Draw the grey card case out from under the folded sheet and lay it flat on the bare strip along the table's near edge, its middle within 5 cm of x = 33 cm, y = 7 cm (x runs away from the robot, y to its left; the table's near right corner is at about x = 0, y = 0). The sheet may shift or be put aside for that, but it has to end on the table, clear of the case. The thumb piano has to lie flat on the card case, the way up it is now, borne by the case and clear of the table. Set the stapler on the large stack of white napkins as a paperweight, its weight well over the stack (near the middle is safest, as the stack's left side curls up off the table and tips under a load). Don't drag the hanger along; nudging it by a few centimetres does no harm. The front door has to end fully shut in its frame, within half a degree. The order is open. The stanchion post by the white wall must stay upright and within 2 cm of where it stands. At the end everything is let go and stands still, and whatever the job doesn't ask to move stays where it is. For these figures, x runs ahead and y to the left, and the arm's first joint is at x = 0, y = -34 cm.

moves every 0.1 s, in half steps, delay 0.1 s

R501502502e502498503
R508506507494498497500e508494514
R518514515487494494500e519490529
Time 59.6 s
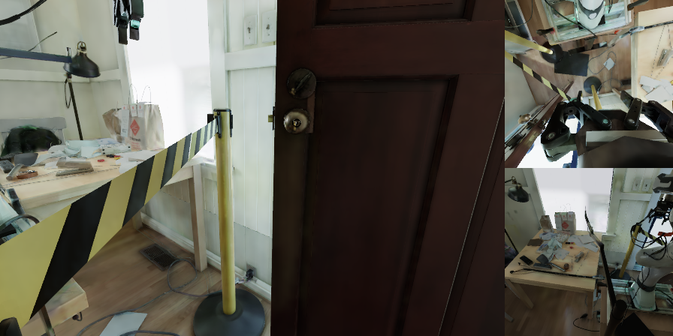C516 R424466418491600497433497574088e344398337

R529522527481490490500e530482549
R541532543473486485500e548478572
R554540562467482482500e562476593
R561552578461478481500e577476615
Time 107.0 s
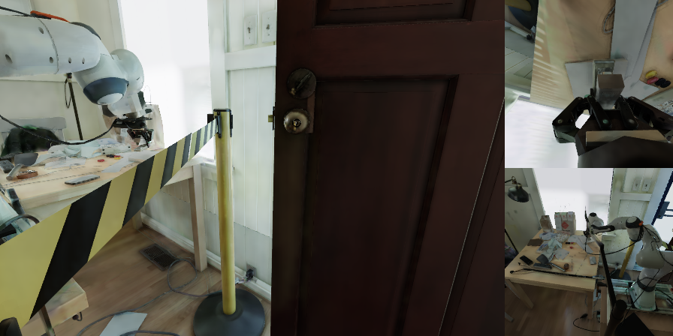C516 R361559570501594535401496514039e390474434

R513550532503490501490e449546515
R511554528501492502490e449542515
R514552524502494499490
R517546525503494498490
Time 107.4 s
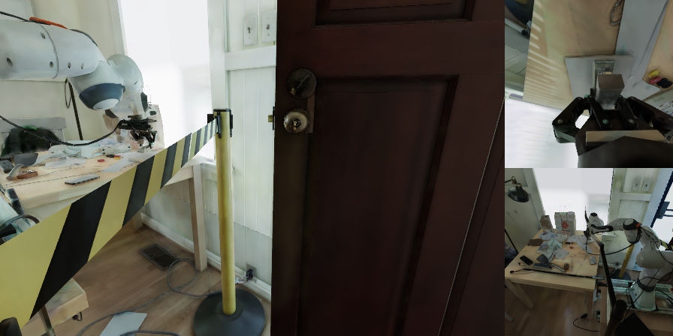C516 R362562573497594534401494510039e386478435

R514544520505496497490
R513546515505496497490
R511548512504498495490
R510546510
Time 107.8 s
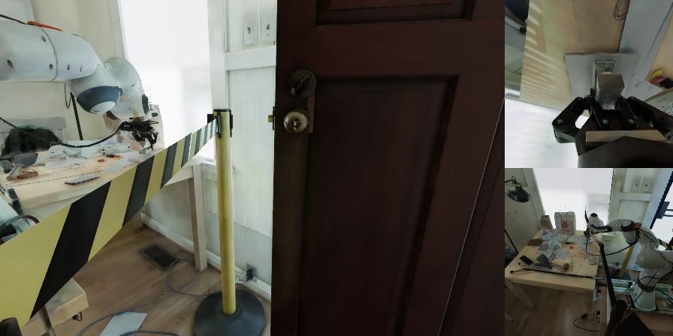C516 R363564574497594535401493509039e383480436

R509540508
R508536509
R509532508
R511532507
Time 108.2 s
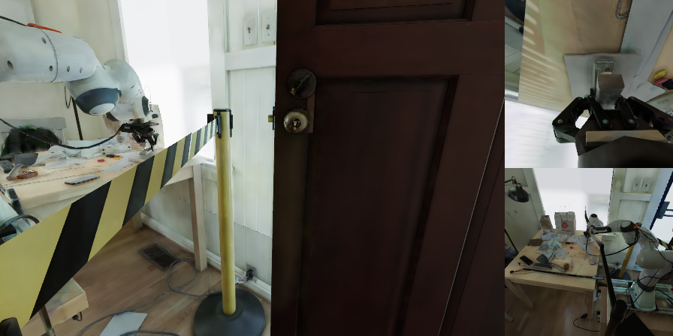C516 R363565575497594535401493509039e382482436

R510532506
R507530505
R505520504
R502510503
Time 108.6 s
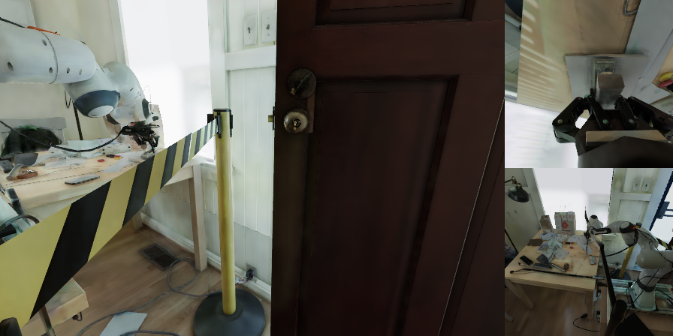C516 R364569575498593536400495508039e380483437

hold
hold
hold
hold
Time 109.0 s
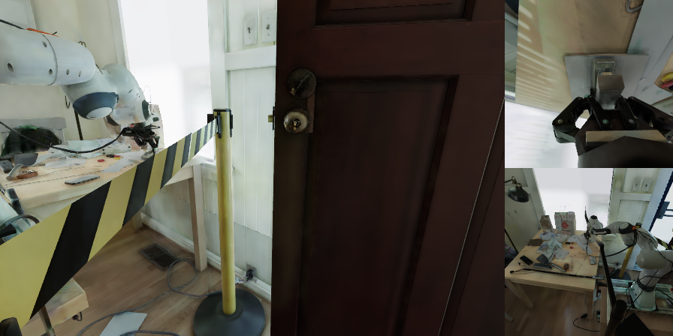C516 R364569576498593536400495508039e379485437

hold
R501500497498500501536
R501500497498500501536
R501500497498500501536
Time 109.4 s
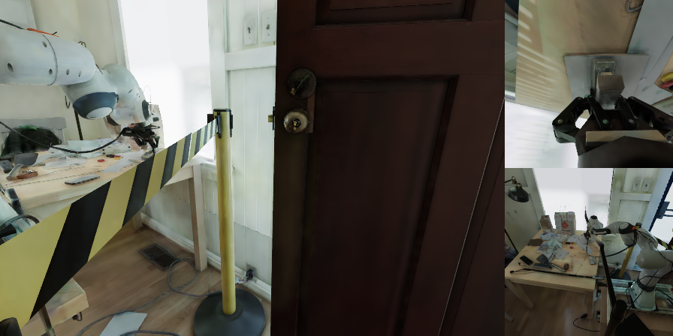C516 R364569576498593536400495508043e379485437

R499500498498498501529
R498500497498498501520
R497502495498500501512
R495502496
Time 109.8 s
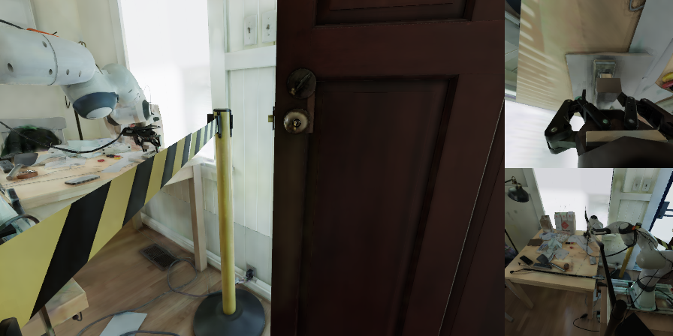C516 R364569576498593536400495507073e379485437

R495502496
R495502496
R497502495
R497502495
R498502497
R498502497
hold
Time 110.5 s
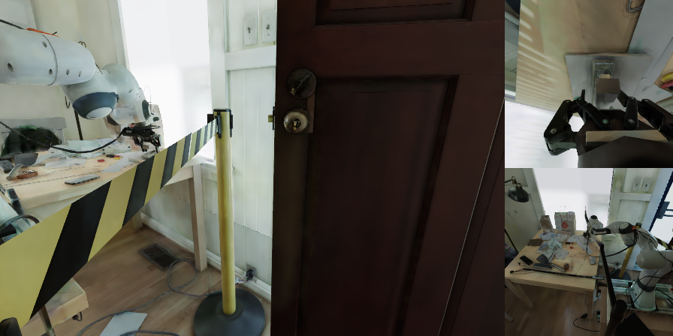C516 R364569576498593536400495507075e379484437

R499490487500500500512
R500478475500500500512
R500474447503498498509
R505470424506496494500
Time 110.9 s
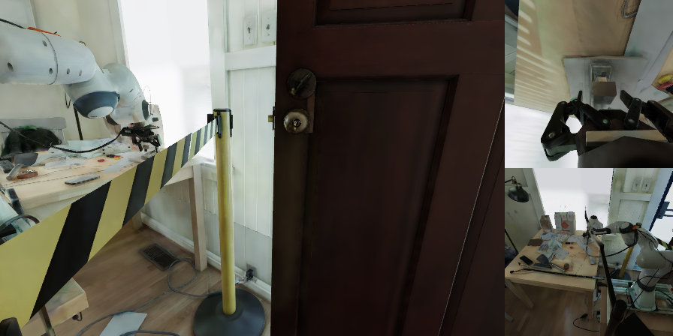C516 R363569574497594535400494507087e382483436

R506472409507494492500
R503480392506494490500
R500486383507494489500
R495486383509496488500
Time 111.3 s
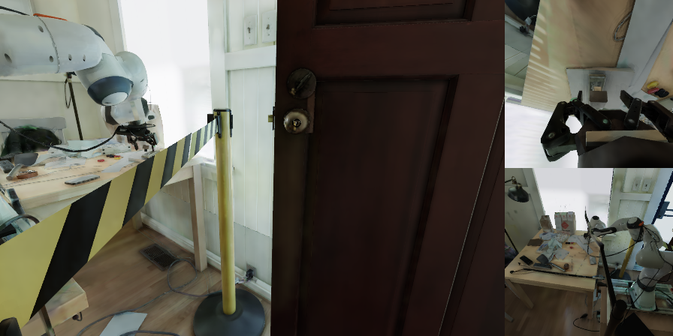C516 R361566563497593538400495505087e396472431

R479486390510498490500e545390458
R463482399510498490500
R458478414510500490500
R447474427511500491500
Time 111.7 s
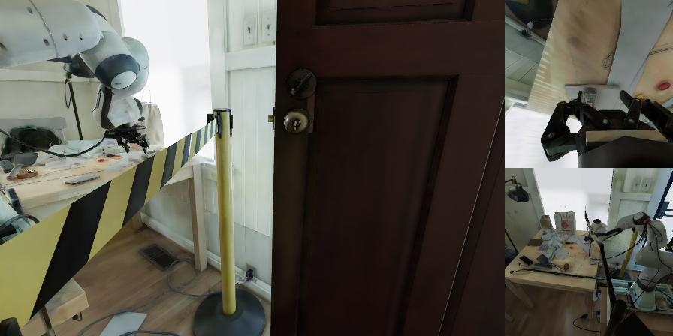C516 R354566549498591541400497503087e402462427

R439470438512502493500
R440472447512502493500
R456476463512502493500
R464478472512502493500
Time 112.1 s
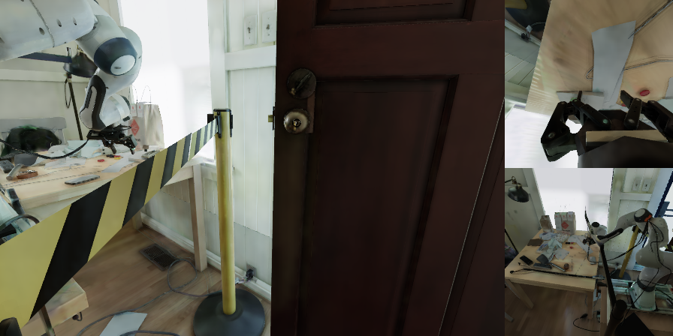C516 R345564542500590543400498504087e402456426

R470478480513502495500
R472480484511502496500
R474480487511500496500
R478482490510500497500
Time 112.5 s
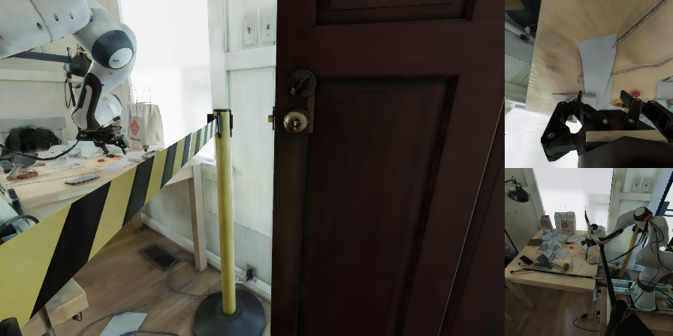C516 R338563538501589545400498505087e400453426

R484482493509500495500
R488482495509500495500
R489482497509500495500
R489482497509500495500
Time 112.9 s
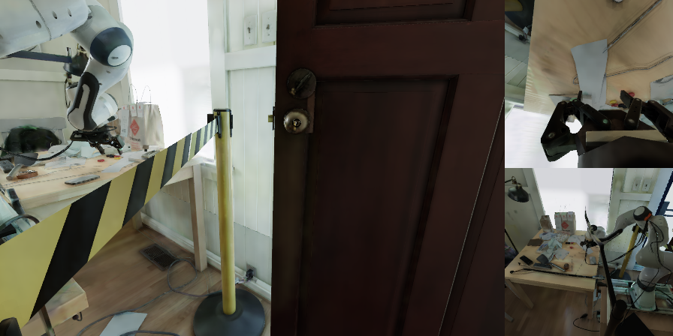C516 R335563536501589546400498506087e398451426

R489484497509500495500
R496484500509500495500
R501484502509500495500
R505486504508500493500
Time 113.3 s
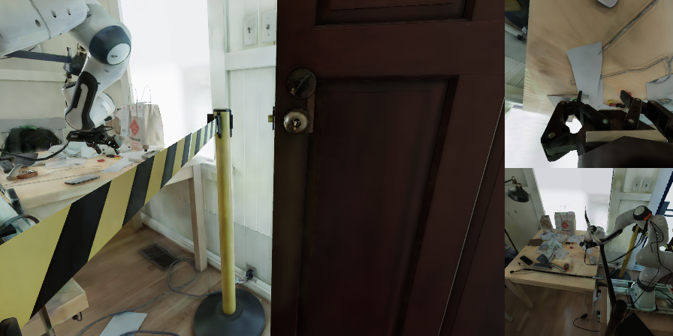C516 R332563535501588547400498506087e398450426

R507486505506500494500
R506486506506500494500
R506486506506500494500
R505486504507498496500
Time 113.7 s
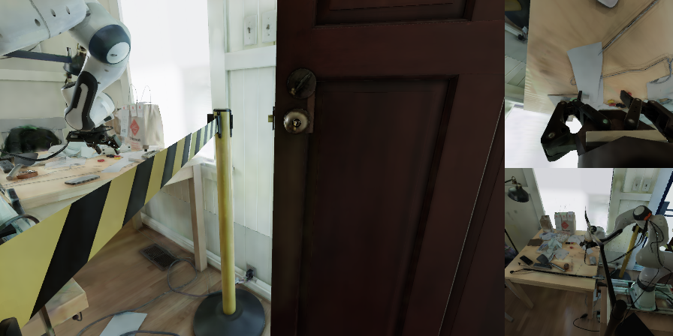C516 R333562535502588548400499506087e397449426

R502490503
R500494500
hold
hold
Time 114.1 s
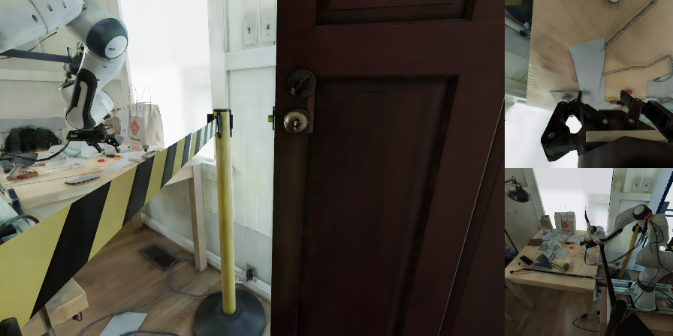C516 R334560535504586550400501506087e396447426

R497504499
R496504500
R497502502
hold
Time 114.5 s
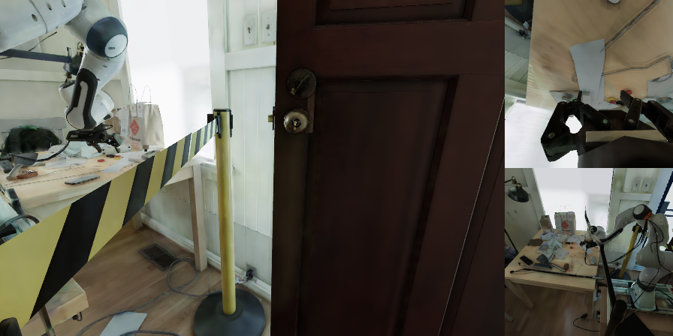C516 R333561535503586550400500505087e396447426

hold
hold
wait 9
R482504497e496508505
R430514478497498499500e484520516
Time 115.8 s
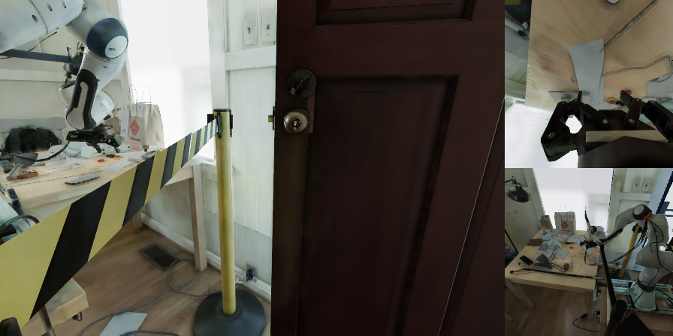C516 R333561535502586550400500505087e395448427

R361528450495496499500e462538531
R292538418493498495500e439556546
R245538388494498494500e416570555
R312528412497500495500e433554540
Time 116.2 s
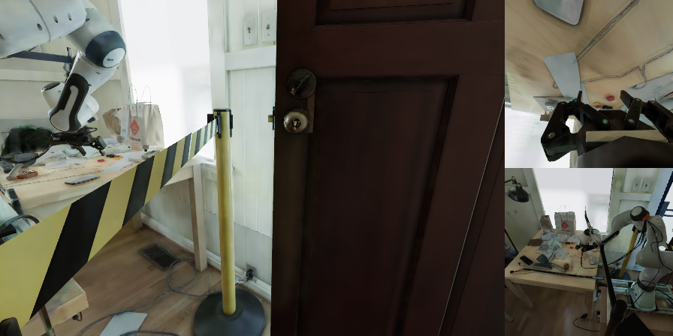C516 R312564528501587549400499502087e391452430

R315518403e429558536
R331506398e432562530
R330496388504506500500e430566526
R345492390504506500500e432562523
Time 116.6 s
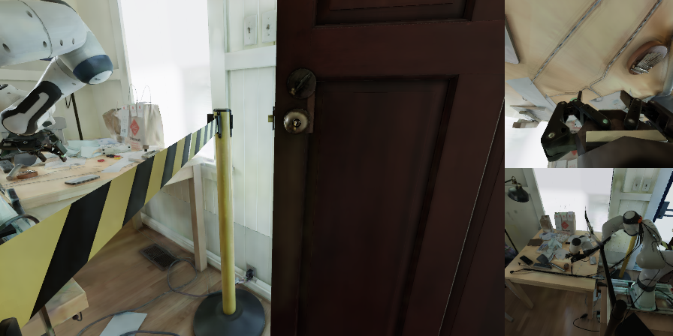C516 R280566513501588548400500501087e379461436

R392494416504506500500e449548515
R448498454e474530508
R493500483
R515500498
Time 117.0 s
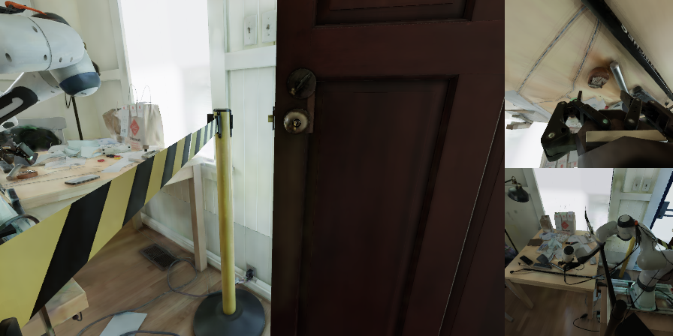C516 R260565500500587550400499502087e370468439

R520500502
R516498500
R510498497
R508498493
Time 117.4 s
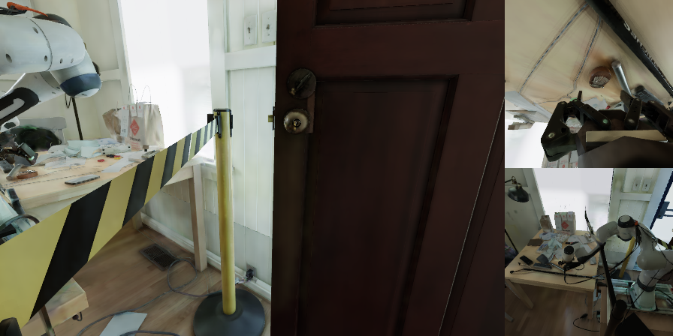C516 R262565501501587550400499504087e370469439

R505498493
R503500494
R502500496
hold
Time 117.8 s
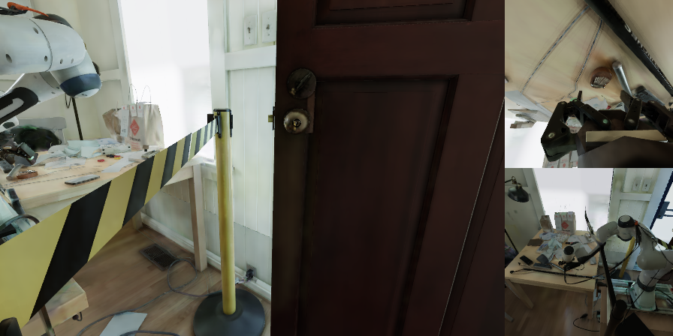C516 R262565500502587550400500504087e371469439

hold
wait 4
R499512503500508500491
R499524505500518500491
R498536508500524500483
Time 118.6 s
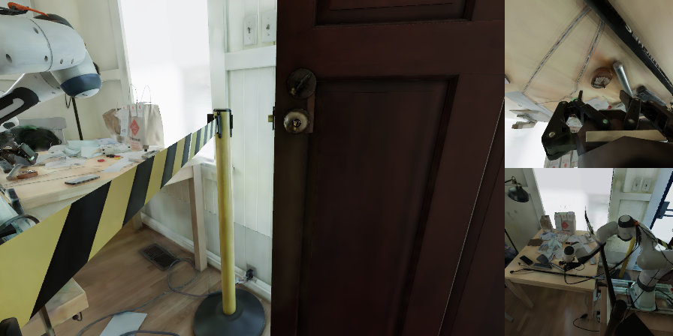C516 R263565500503587550400500507077e370469439

R493540511500526500490
R488538511499520498492e446502506
R488536511501514497500e451494503
R493532511501508497500
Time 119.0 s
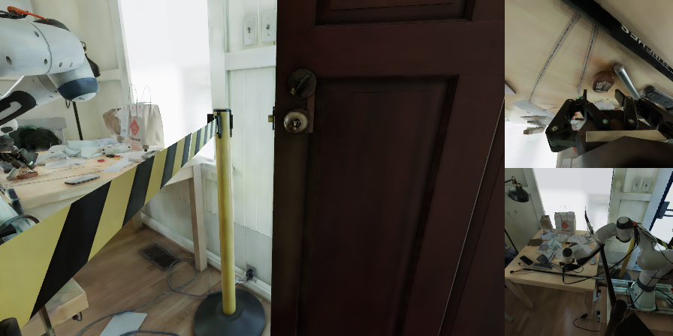C516 R263569500508587549401499517067e368471439

R496526509
R498524508
R498522508
R497520506e475482500
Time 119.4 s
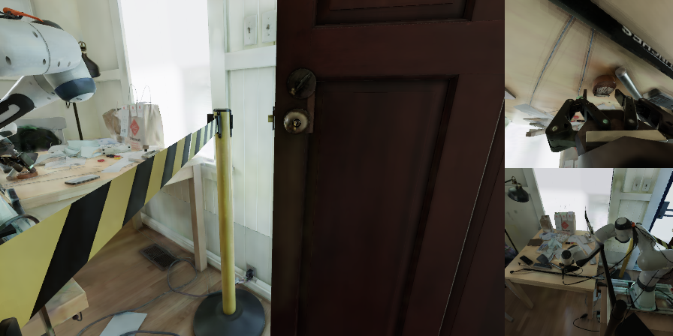C516 R263572500510586549402500520067e365472439

R492516507e475480500
R492512507
R494512506
R496510505
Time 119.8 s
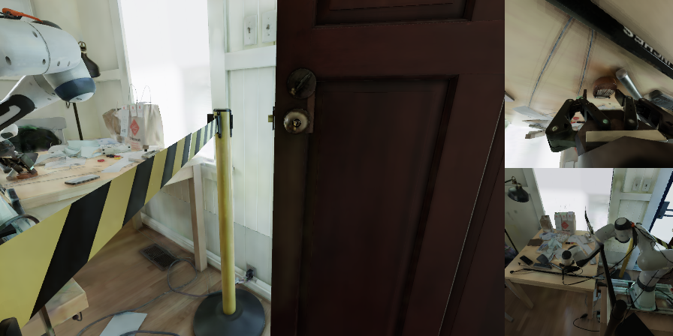C516 R263573500509586549402499520067e365472439

R496510505
R496510505
R499508505
R499500505
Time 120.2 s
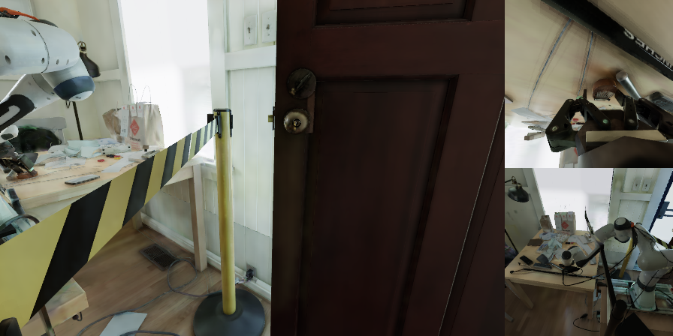C516 R263575500510587549402500520067e363471439

R499492505
R499490503
R500494500
hold
